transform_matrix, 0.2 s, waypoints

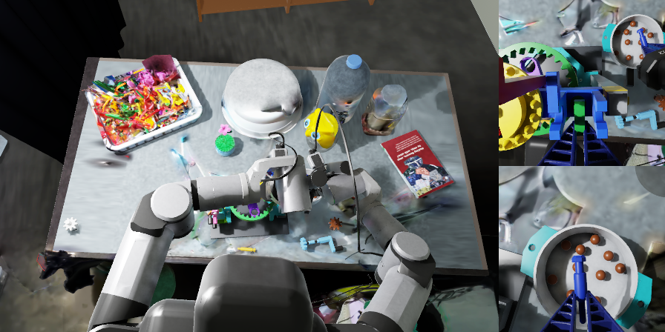R 529 -223 91, 41 22 -89, 42 -91 -4, 11. L 422 -95 273, 30 3 -95, 10 -99 0, 9. Camera 39 -12 1326, 40 0 -91, 5 -100 2
right matrix: 0.813 0.418 0.406 0.529 0.356 -0.908 0.223 -0.223 0.462 -0.037 -0.886 0.091; gripper: 0.011
left matrix: 0.947 0.102 0.303 0.422 0.097 -0.995 0.033 -0.095 0.305 -0.002 -0.952 0.273; gripper: 0.009

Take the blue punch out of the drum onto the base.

right matrix: 0.810 0.430 0.400 0.528 0.365 -0.902 0.231 -0.224 0.460 -0.042 -0.887 0.091; gripper: 0.000
left gripper: 0.000
